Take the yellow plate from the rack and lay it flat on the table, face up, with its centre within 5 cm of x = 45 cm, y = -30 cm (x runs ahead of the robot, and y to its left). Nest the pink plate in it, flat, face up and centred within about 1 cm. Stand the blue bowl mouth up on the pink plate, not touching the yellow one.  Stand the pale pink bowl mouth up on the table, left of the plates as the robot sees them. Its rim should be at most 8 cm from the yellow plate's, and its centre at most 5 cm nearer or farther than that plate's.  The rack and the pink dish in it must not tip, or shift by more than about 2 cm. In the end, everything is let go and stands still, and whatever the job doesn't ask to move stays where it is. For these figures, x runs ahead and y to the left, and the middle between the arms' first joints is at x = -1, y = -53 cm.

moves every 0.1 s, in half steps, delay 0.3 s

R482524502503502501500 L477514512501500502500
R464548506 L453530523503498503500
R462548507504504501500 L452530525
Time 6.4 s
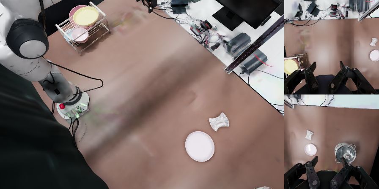C572 R671653216495600494567499426088e583601145 L504644410505600502561499421088e406596339

R448556507507504502491 L434536531506500504491
R436558505509506501491 L420534532508500504491
R427562504511508501491 L408536534510500505491
R434550499510508499500 L417528524510500503500
R432552498510508499494 L415530523510500503494
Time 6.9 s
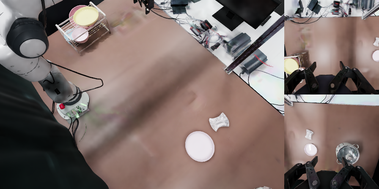C572 R667663218493600495567501425080e581600144 L499651415502600502563500422080e404596339

R430554499510508499494 L415532525510500503494
R427562502511508501495 L409538529510500503494
R437552501508506499500 L422532525508502504500
R437556501508508499495 L418532526508502504494
R436558503510508499495 L416532527510502503494
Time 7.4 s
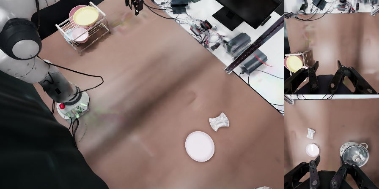C572 R658675220491600499564505424073e575597140 L486658421499600505564504423073e399595336

R430564505511508501495 L411536530510500505494
R439550502508508499500 L421530523510500503500
R437552501508508499494 L421530523510500503494
R437552502510508499494 L417532524510502503494
R432560504513508500495 L412534528510502503494
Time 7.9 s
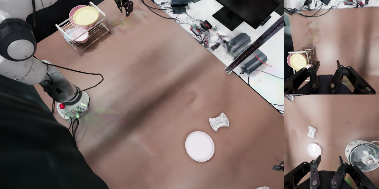C572 R647689221490599503562509422069e569596137 L472667428496600507565508425067e395595334

R441548501510508499500 L423528522508502504500
R441550501508508499495 L422528525508500504495
R439552502510508499494 L420530525510500503495
R434558506511508501494 L415534529510502505495
R444548502510508499500 L426528523510502503500
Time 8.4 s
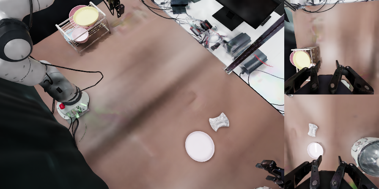C572 R638702222488599507560513421061e567596136 L460675433493599509566512426059e392594332

R441550501508508499495 L423528522510502503494
R442550503510508499495 L421528523510502503494
R436556505511510501495 L414532527510502505494
R446544502508508499500 L425524521508502504500
R444548502508508499494 L425526521508502504494
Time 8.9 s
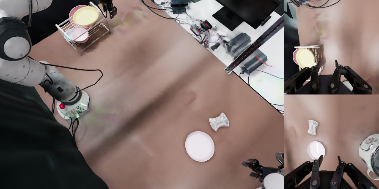C572 R629713224487598511558517420053e565596136 L449682439490599512566516427051e390594332

R444552504508508499494 L424528524508502504494
R439560508510508499494 L417532529510502505494
R449552507508506499500 L428526525508502504500
R450558509508506499495 L430532524508500504494
R451564511509506501495 L431536528508500506494
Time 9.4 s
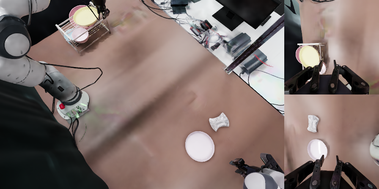C572 R619724225486598516555521419046e565596137 L436689445487598514567519428045e389594332

R450572515509506501495 L428542531508502506494
R458568512507504502500 L438538528508502506500
R468564513507502502496 L452540525506502504500
R479556513 L465538522506502504500
R486548515 L476534521504502505500
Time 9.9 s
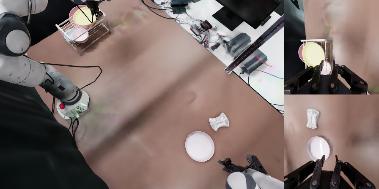C572 R609735226486597520551525418042e566596139 L424697449484597517567523430039e388594333

R490542514504502499500 L481530519504502505500
R490536514 L483526518504502505500
R492530513504500499500 L484520516506502504500
R491524511 L484518516506500504500
R493520511506500498500 L484514514
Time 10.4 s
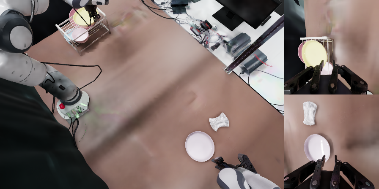C572 R606744227485596522550527417037e570598145 L420703451483597518567525430039e389595335

R496518512 L485508512
R498520511 L487506511
R497518510 L489502510
R499514509 L491502510
R499510509 L491500510
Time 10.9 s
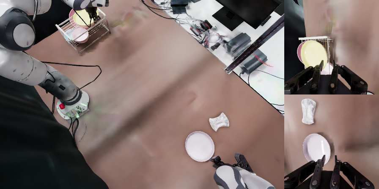C572 R604748228485596524549528418037e572599148 L419706452482597519566526429039e390595337

R501506510 L491500510
R501502510 L492502507
R501502510 L495502504
R501502510
R501502510
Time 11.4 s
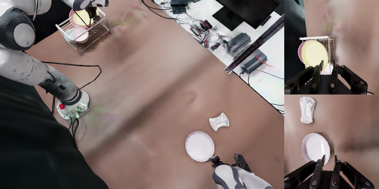C572 R604749228485596524549528418037e573599149 L418706453481596520566528430039e390595337

R500502506
R499502504
hold
hold
hold
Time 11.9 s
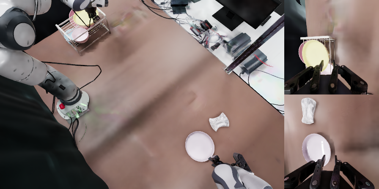C572 R604749229486596525550528418037e573599150 L418706453481596520566528431039e390595337

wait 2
R499516504 L497516503
R497534510 L492532509
R494548513 L489548512498500501500
R493558515 L486556513
R493552515 L487552513
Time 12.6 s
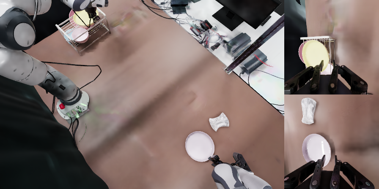C572 R604750230486596525550529418037e574600152 L418707453481596521566528430039e391595338

R496544514 L489542512496500501500
R499526511 L492526509
R501512508 L494512508
R502502506 L496500508
R501496504 L496496508
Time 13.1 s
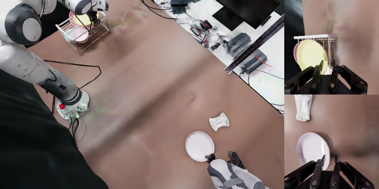C572 R603759231486596524550528418037e579604158 L417716455480596519566527430039e393596343

R501494502 L496494508
R500496500 L496494508
R499496498 L498494507
R499496498 L499496504
R501496497
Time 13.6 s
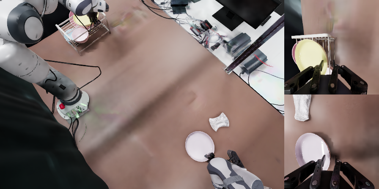C572 R603759232486596524550528418037e580605159 L416717455480596519566527430039e394596344

R501496497
R501496497501500502463 L501502497498502501462
R501496497501500502463 L501502497498502501462
R501496497501500502463 L501502497498500501462
R501496497501500502479 L501502497498500501477
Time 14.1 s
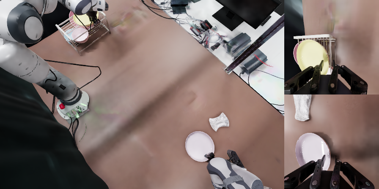C572 R603759232486596525550529418029e580605159 L416716456480596519566528430031e394596344

R499496498501500502495 L501502497498500501493
R499498496
R496500495
R496500495 L502496499
R497500497 L502496499
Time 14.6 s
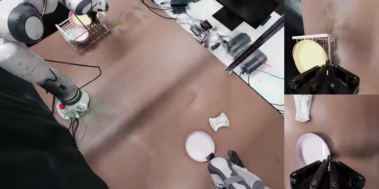C572 R603759232486596525550529418005e580605159 L416717456480596519566527430003e394596344

R497500497 L502496499
R497498497
hold
R497472499 L501472497
R499444498 L501446497
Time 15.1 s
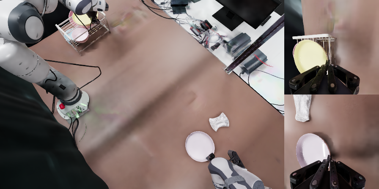C572 R603759232485596525549529418005e580604159 L416716456480596519566527430003e394596344

R501414497 L501430497
R502390495 L501420496
R502408493 L499438490
R497438492498504494496 L497458486
R497470491498504494496 L499478484
